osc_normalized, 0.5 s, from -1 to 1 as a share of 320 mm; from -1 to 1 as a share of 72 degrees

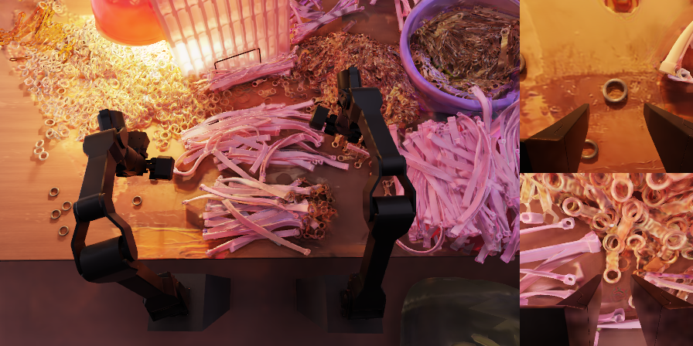R 459 -217 56, 16 -8 -98, -37 -93 1, 24. L 338 335 54, 11 -2 -99, -7 -100 1, 46. Camera 45 11 879, 34 1 -94, 1 -100 0

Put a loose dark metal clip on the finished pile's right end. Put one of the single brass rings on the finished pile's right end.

[0.019, -0.004, -0.107, -0.002, 0.000, 0.002, 0.43, 0.014, -0.008, -0.109, 0.000, 0.000, 0.000, -0.10]
